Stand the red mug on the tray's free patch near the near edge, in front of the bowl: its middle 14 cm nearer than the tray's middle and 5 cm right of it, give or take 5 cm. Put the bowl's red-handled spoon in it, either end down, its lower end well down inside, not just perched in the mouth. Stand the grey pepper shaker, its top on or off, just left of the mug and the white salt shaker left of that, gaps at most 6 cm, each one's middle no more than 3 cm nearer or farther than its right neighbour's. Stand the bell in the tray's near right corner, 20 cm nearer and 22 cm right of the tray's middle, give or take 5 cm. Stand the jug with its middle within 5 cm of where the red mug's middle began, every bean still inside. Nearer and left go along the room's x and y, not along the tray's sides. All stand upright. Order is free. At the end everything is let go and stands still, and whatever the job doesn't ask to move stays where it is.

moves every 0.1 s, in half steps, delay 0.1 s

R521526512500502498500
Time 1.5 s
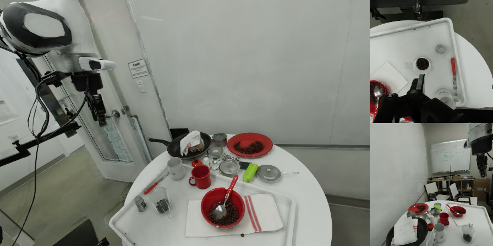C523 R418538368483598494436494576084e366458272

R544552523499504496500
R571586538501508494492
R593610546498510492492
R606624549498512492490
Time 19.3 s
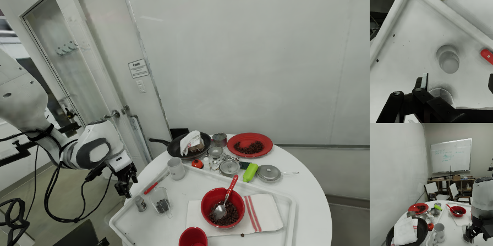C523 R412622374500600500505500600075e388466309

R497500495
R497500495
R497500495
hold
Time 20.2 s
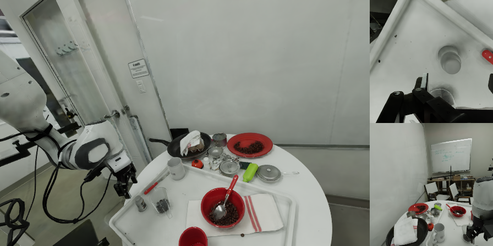C523 R412623372500600500505500600075e389467310

R500592500
R503600503
R508600507
R511586512
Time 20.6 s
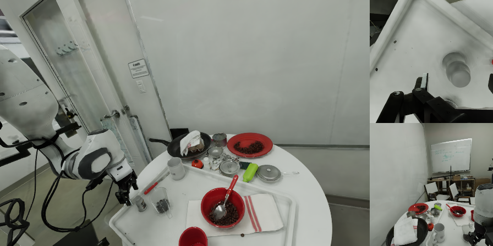C523 R410633370499600500505500600075e392472317

R512572516
R512556518
R512544518
R512532516
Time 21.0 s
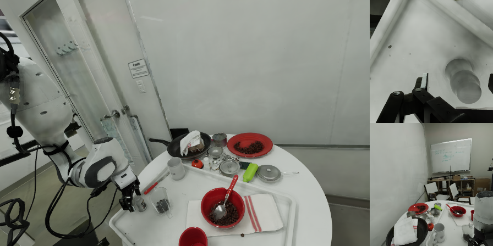C523 R410640371498600500505500600075e395476323

R511524514
R511520514
R511518512
R508516510500500498460
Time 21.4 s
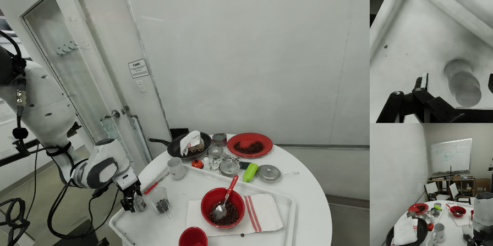C523 R411642372499600500505500600075e396478325

R506512507500500498460
R503508503500500500460
R502502500500500500460
R500498498500500500460
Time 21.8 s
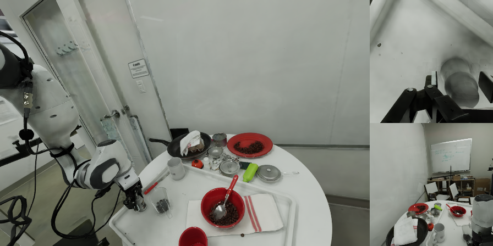C523 R412644373500600500505500600046e395480327

R500496498500500500460
R500496498500500500462
R500496498500500500462
R500496498500500500462
